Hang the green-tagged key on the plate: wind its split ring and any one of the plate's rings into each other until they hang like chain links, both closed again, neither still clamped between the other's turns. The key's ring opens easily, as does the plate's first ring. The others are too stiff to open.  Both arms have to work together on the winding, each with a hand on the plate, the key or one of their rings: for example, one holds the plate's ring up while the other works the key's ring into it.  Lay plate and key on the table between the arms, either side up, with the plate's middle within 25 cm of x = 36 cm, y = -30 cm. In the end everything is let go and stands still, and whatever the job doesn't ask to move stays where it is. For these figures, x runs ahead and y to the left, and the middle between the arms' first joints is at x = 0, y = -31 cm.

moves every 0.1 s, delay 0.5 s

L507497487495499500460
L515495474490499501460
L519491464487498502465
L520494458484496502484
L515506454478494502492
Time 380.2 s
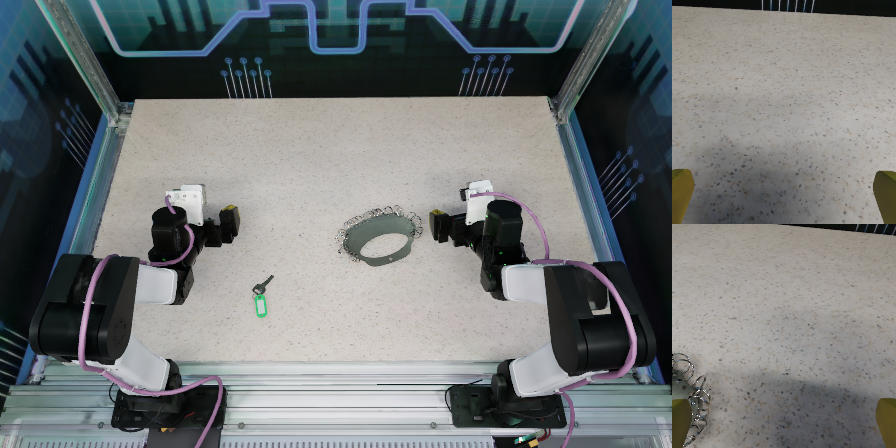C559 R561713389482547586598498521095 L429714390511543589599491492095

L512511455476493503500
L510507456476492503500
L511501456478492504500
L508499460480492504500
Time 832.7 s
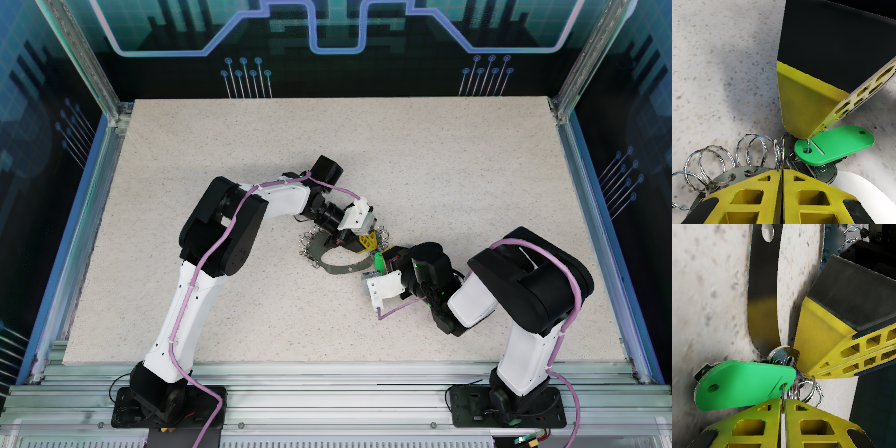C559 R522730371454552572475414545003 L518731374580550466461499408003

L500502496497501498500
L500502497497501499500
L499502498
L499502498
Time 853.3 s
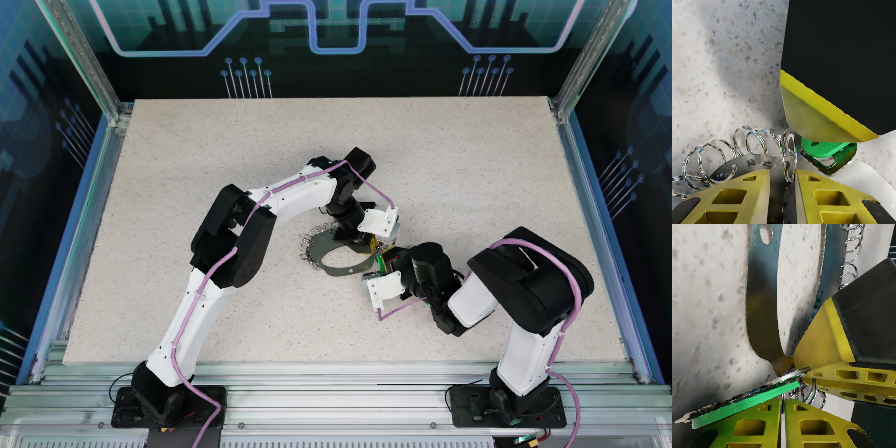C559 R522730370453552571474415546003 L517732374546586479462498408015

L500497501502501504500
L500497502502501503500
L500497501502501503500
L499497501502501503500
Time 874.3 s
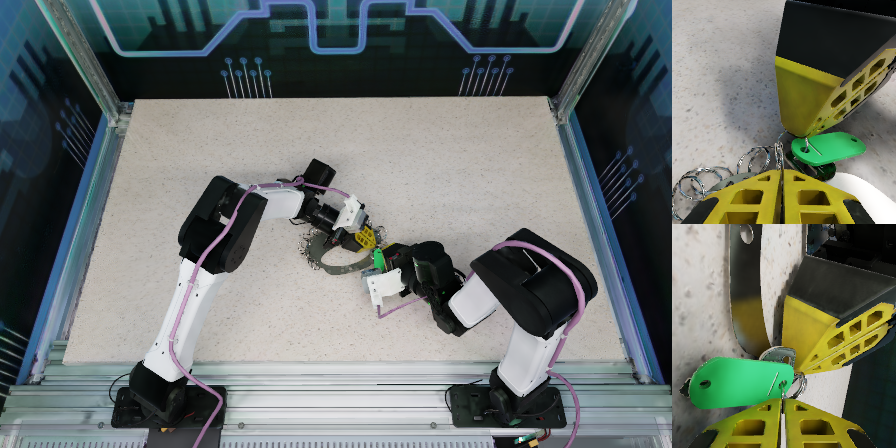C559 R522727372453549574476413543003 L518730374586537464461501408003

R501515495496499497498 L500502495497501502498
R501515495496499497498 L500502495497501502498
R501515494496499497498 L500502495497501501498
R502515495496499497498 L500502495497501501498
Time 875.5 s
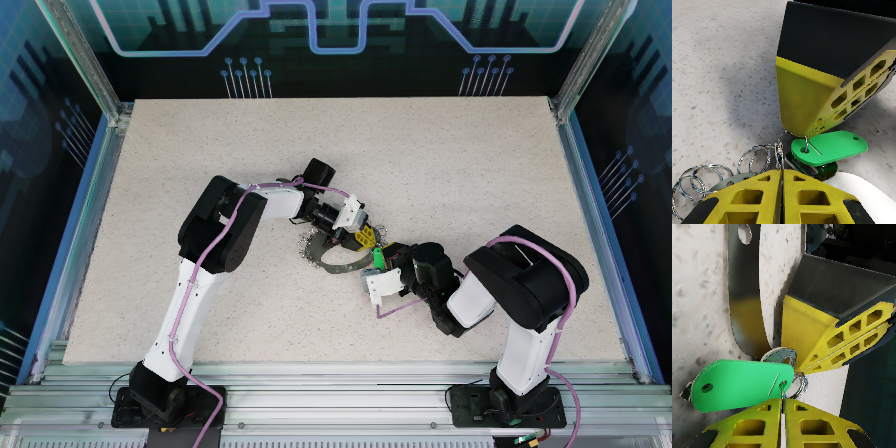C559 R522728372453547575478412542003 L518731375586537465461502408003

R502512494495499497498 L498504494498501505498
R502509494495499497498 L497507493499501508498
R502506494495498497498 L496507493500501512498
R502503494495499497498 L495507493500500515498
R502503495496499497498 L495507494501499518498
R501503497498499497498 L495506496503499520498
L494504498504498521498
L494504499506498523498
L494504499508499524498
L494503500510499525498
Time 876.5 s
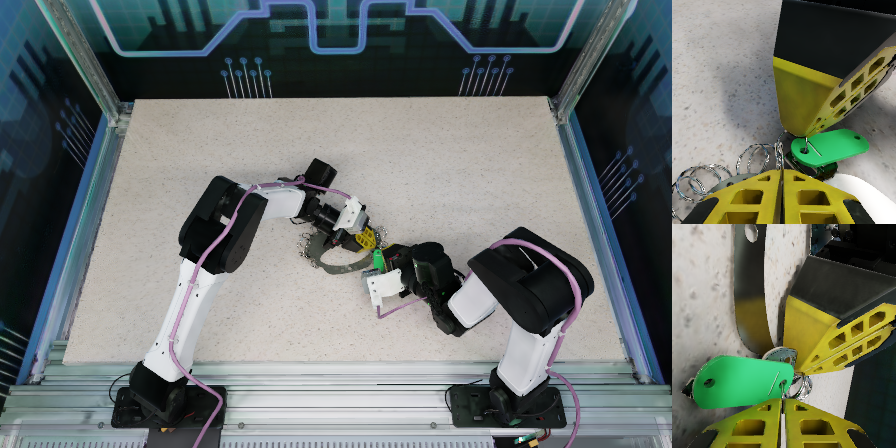C559 R522728371453550573477413544003 L518731374584540464460502409003

L494502499511499526498
L493502499513500526498
L493502500514500526498
L493501500514500526498
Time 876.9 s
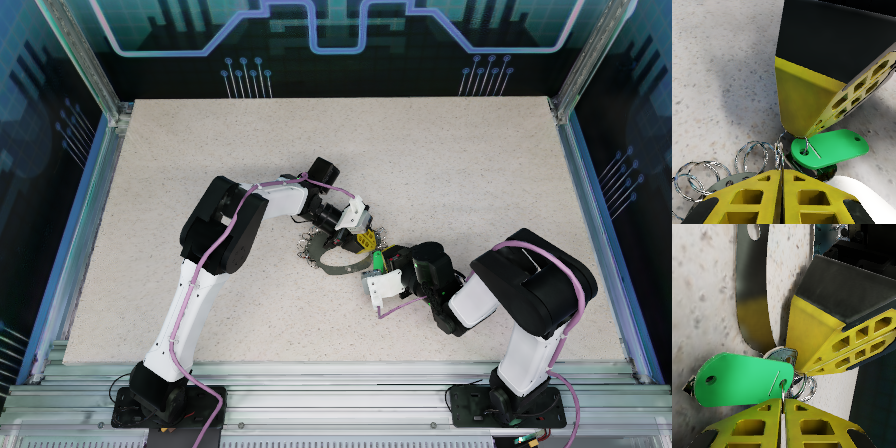C559 R522728371453551572477414546003 L518731373582544463460497408003

L494501500514501525498
L494500500514501524498
L496498501514501520498
R499498501 L498497501514502516498
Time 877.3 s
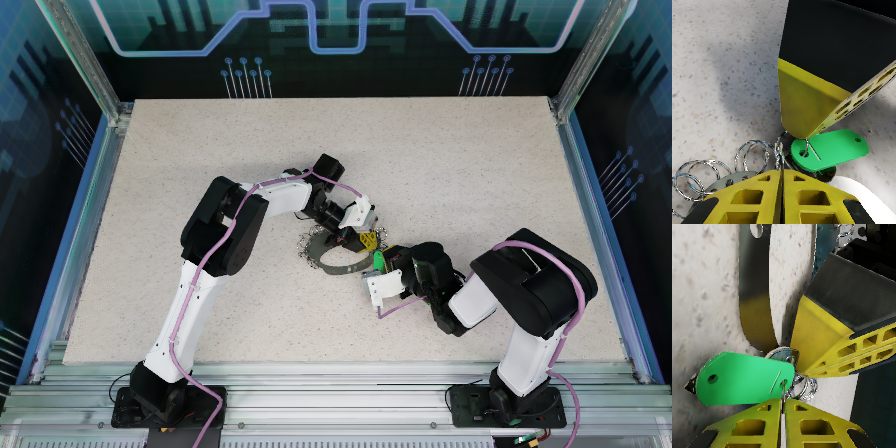C559 R522729371454551572477414546003 L518731373577552464461494408003

R499498501502498498498 L498497501513502514498
R499498501502498499498 L497497502512502513514
R498497501502498499498 L497497502512502512508
R498497501502498499498 L497497502512502512500
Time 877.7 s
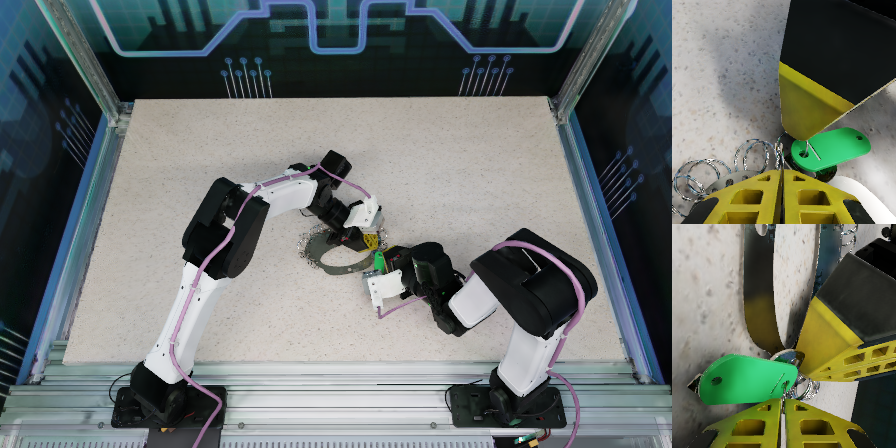C559 R523729371454552572477415547003 L518731373571561466462493408003

R498496502 L496494503510501509500
R498496502 L496494503510501509500
R498495502 L495494504509501508500
R498495502 L495493503508501508500
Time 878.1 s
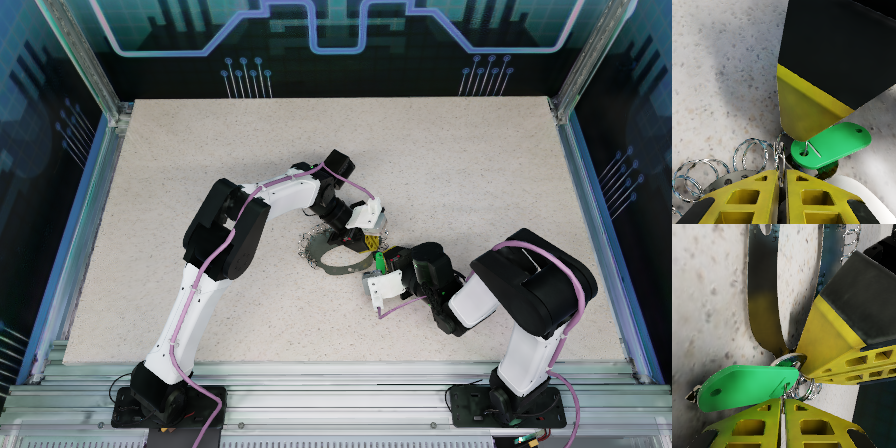C559 R523730370455553572476415547003 L518731373568565467462494408009

R498495502 L495493503508501508500
R498496502 L495493503508501508500
R498495502 L495494503507501507500
R498495502 L495494503505500505500
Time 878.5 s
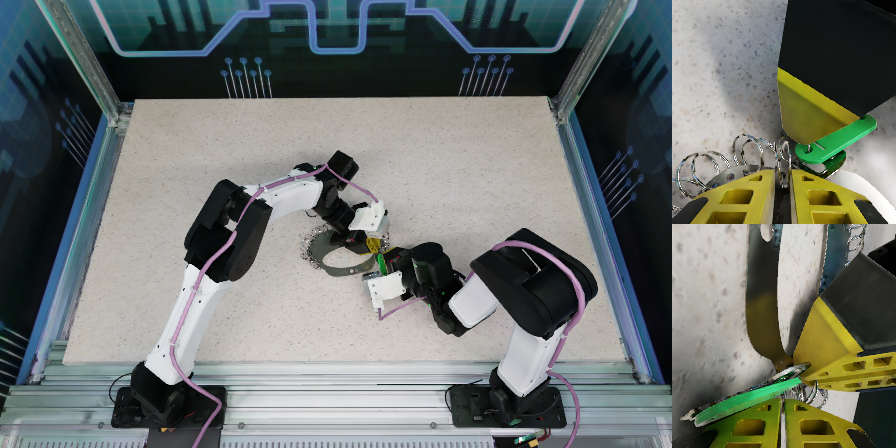C559 R523730370455553571475415547003 L519732373567568468461495408010

R498495502 L496494503503500502500
R499496502 L497494503
R499495502 L498495503
R499495502 L501494507502499497500
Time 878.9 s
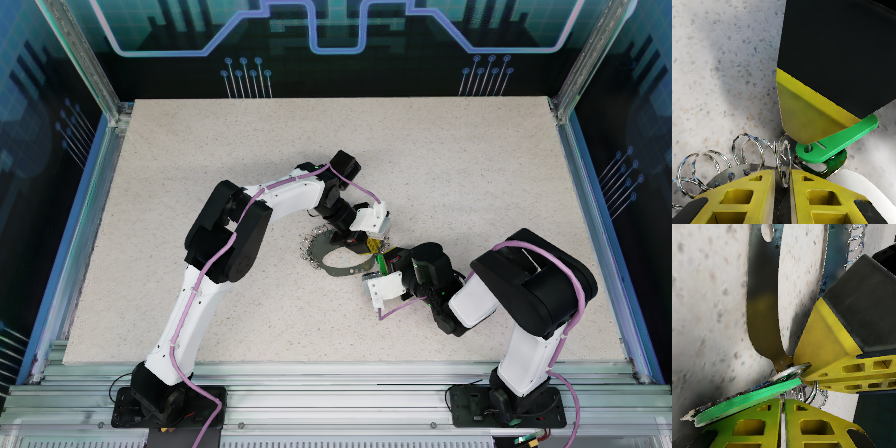C559 R523730370455553571474415547003 L519732373564571470461497408010

R498495502 L502493509503499497500
R498496502 L503494510503498496500
R498496502 L503494510503498496500
R499496502 L503494510503499496500
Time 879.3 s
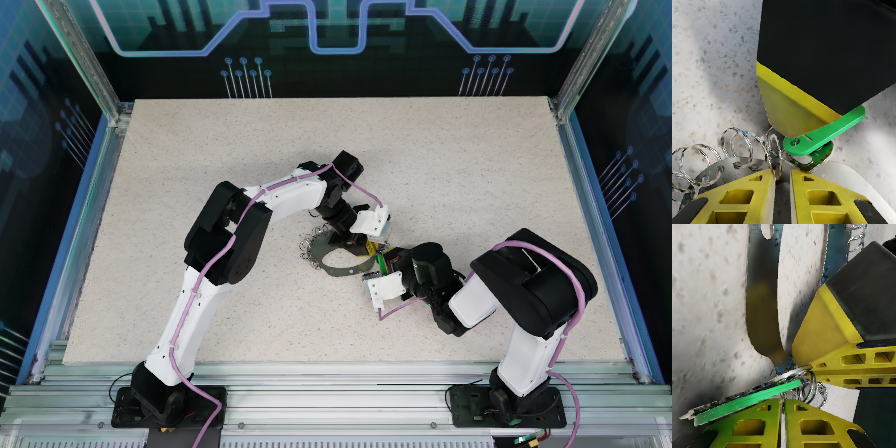C559 R523730370455553571474415547003 L517732371559575470460495409010

R499496502 L503494509503499497500
R499496502 L504494508503499497500
R498496502 L504494507503499497500
R498496502 L503495506502499497500
R499496502 L502497504
R499496502 L501500502
R498496502
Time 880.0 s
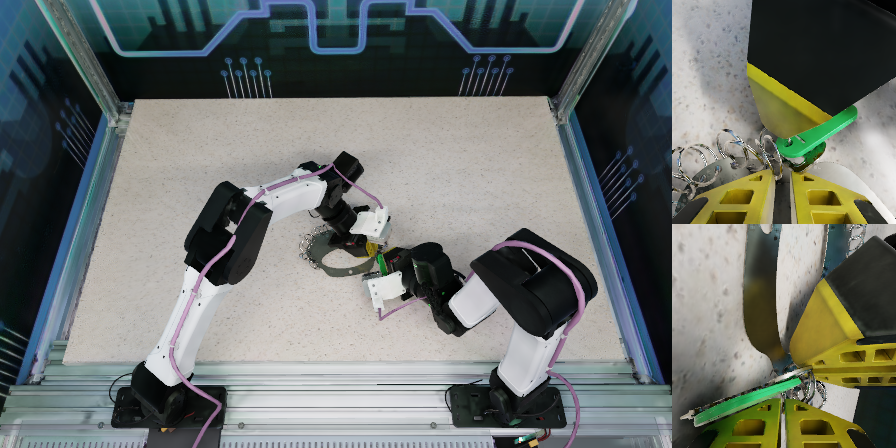C559 R523730370455553571474415547003 L517732371558575470459495409010

R499496502
R499496502 L499502500
R498496502 L498502500
R499496502 L498502500
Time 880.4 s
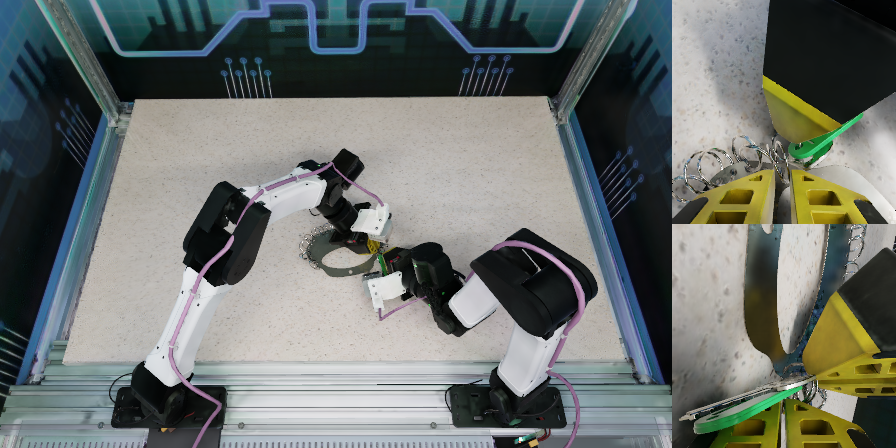C559 R523730370455553571474416547003 L518730372560575472459498409010

R499496502 L498502500
R499497502 L499502499
R499496501 L499502499
R499496501 L499502499
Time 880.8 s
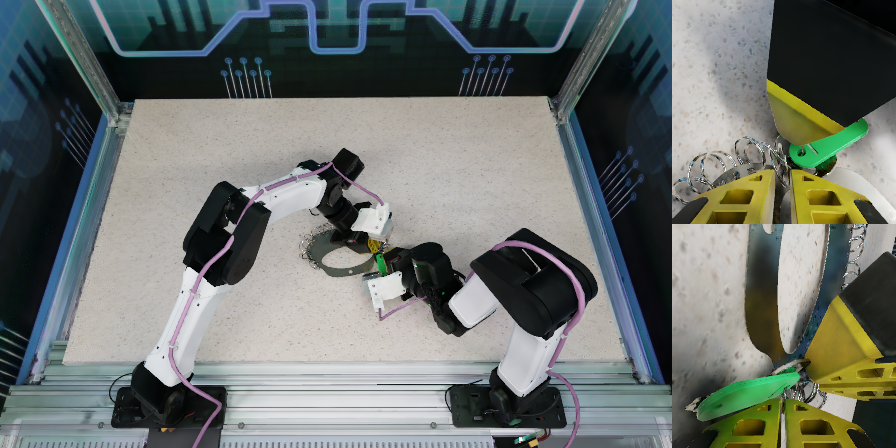C559 R523730370455553571474416547003 L518730372561574472459499409010

R499497501 L499502499500500501507
R499497501 L499502499500500501507
R499497501 L499502499
R499497501 L499502498
R499497501 L499502498
R499497501 L499502498
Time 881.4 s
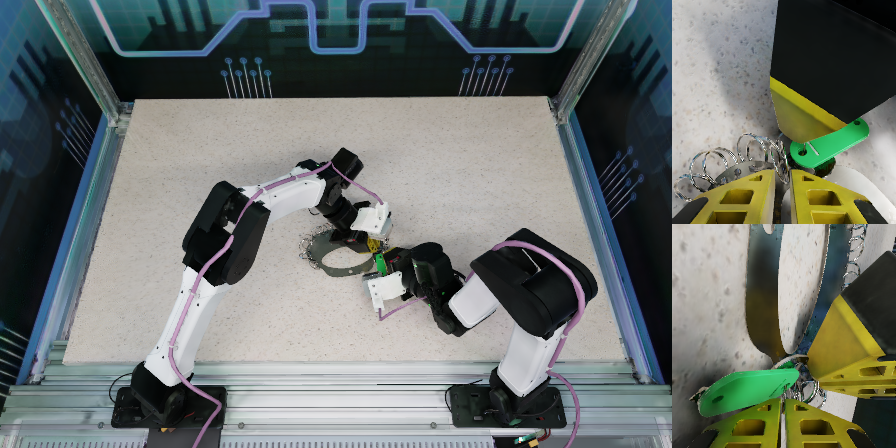C559 R523730370455553571474416547003 L518730373561574472460498408012

R499497501 L497504498500500504500
R499497501 L495506498500500507500
R499497501 L494506499501500509500
R499497501 L494506499502500511500
R499497501 L495505500503500512500
R499497501 L496503501503500512500
R499498501 L499502500504500512500
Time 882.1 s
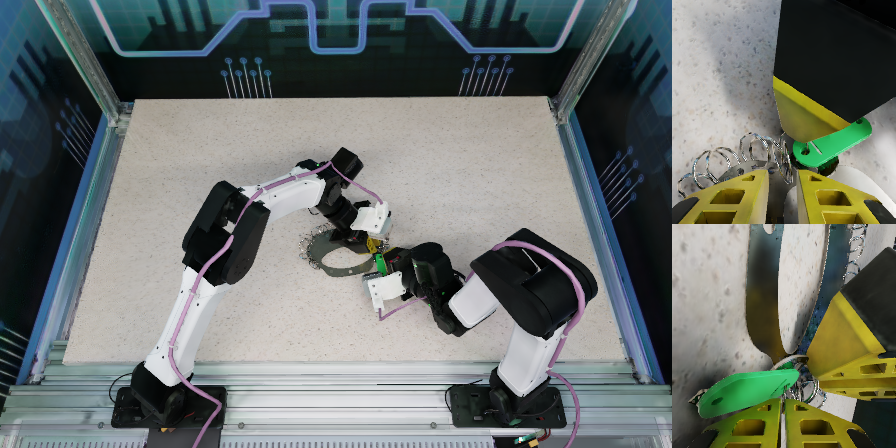C559 R523730370455553571474416547003 L518730373561574472460499408017

R500498501 L500502499503500512500
L500503497503500512500
L500503498503500512500
L500504498503500512500
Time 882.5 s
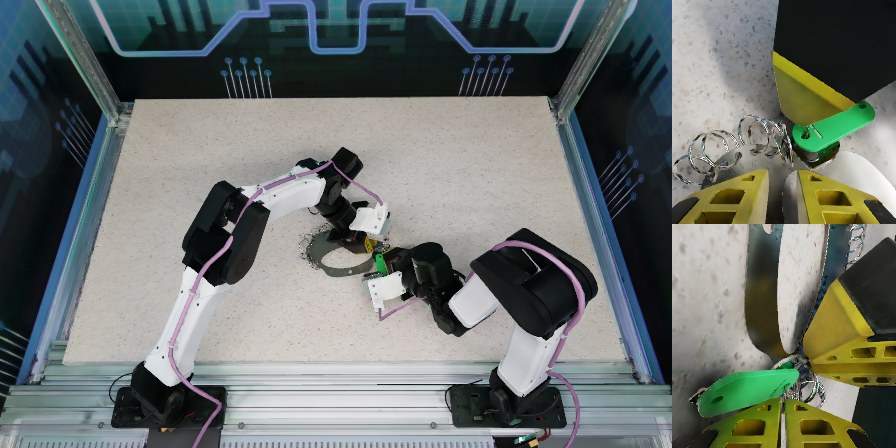C559 R523730370454553571474415546003 L516731374556579475461498408017

L500504498503501512500
L500505498503501512500
L500507497502501512500
L502509496501501509500
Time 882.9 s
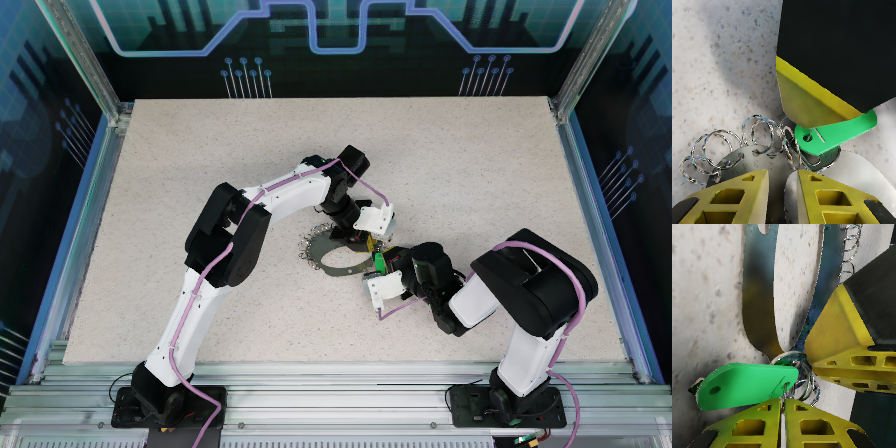C559 R522729370454552572474415546003 L516730374550583478462498408017

L503510496501501507500
L502514496500501506500
L500514498499501506500
L500513498499501505500
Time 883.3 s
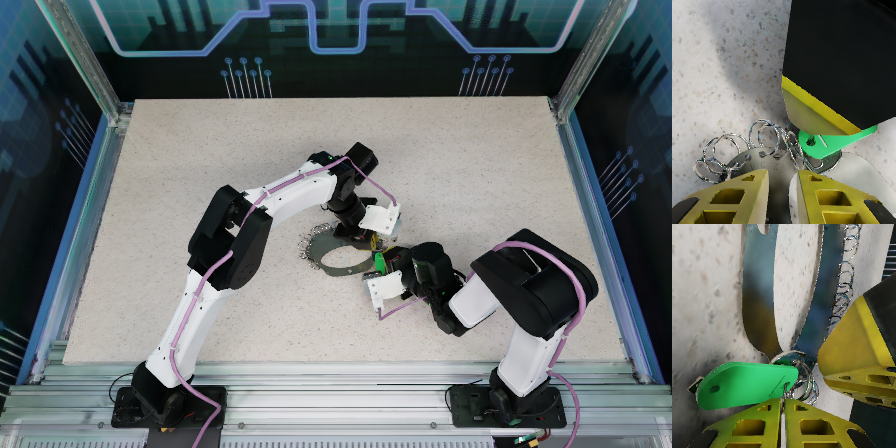C559 R522729370454552572474415546003 L517728374545587482462500408017

L500513498499501505500
L499515497499501506500
L499515497499501506500
L499514497499501505500
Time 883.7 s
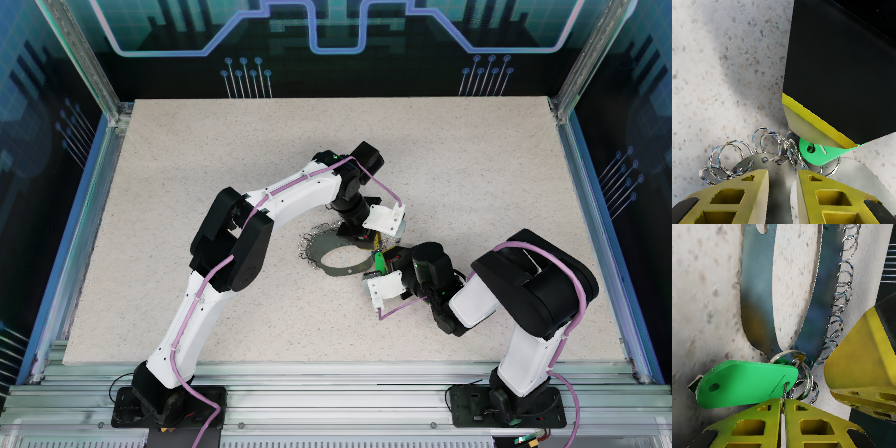C559 R522729370454552572474415546003 L518726374543589483461501408017

L499511497499501504500
L499506499
L499505499
L499505498
